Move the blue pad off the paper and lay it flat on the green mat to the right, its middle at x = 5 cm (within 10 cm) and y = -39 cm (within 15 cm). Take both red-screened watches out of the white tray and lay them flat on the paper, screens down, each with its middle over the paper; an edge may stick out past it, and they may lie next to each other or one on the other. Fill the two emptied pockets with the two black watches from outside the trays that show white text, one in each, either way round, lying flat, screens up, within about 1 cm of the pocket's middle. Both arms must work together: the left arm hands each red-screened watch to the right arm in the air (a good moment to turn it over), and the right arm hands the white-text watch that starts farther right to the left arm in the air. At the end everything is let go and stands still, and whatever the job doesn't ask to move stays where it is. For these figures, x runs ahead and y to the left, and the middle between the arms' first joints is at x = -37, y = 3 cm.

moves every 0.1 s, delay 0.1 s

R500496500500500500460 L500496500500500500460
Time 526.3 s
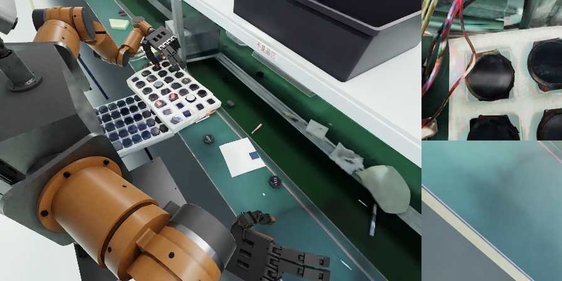C553 R557678290566561544446497584150e482672237 L434677527504600500598496479151e374660519

R500492500500500500460 L500492500500500500460
R500489500500500500470 L500489501500500500469
R500487500500500500470e491499498 L501487501500500500469e487497509
R500493500e489499499 L501492500e482498509
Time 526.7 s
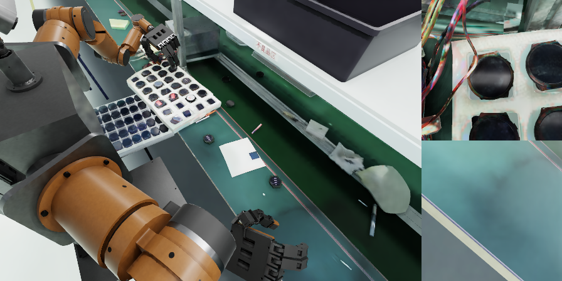C553 R558674290566561544446498584081e483671237 L434673527504600499598496480081e374660520

R500494498 L498494500
R500488500 L499488501
R500492500 L500493501e488497507
Le487499505
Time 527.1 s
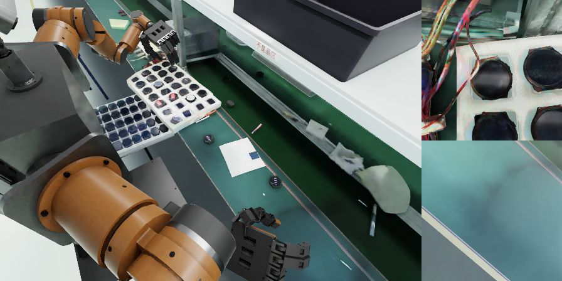C553 R558670290566561544446498584081e481671236 L434669527504600500598496479081e370658522

hold
hold
hold
L502502496e500502497
L505508485501500502500e499508490
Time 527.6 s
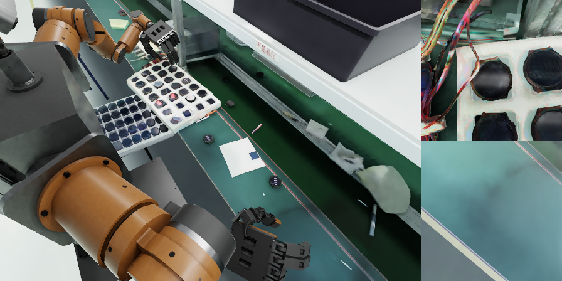C553 R558670290566561544446497584081e481671236 L434670527504600500598497479081e367659523

L507515470502501505500e498515482
L510518458503501505500e498519475
L512517450503501504500e497521469
L512513444503501503500e497520467
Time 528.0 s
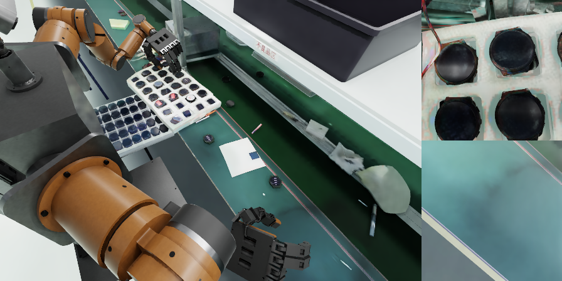C553 R558670290566561544446497584081e481671236 L438676512497600503598504479081e367665514

L512507444503500501500e497518467
L510503448503500500500e498514469
L507499459e498510476
L504498476501500498500e499506486
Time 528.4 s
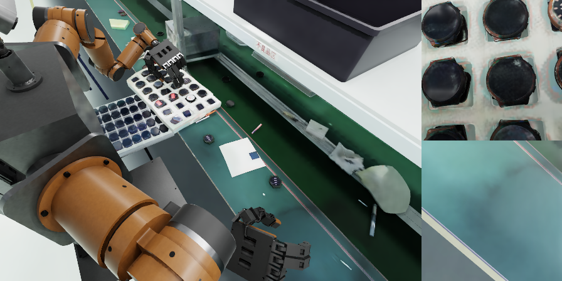C553 R558670290566561544446497584081e481671236 L443679489495600508597507479081e366672501

L502499492e499502494
hold
hold
hold
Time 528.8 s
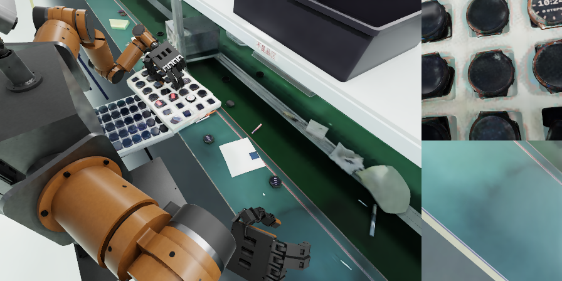C553 R558670290566561544446497584081e481671236 L444678485496600508598505479081e366673497

hold
L507500496498500499500e503501496
L525498483493499497500e511502485
L546495465488498494500e521503471
L563491447484498492500e530502458
L573487428482499492500e536497449
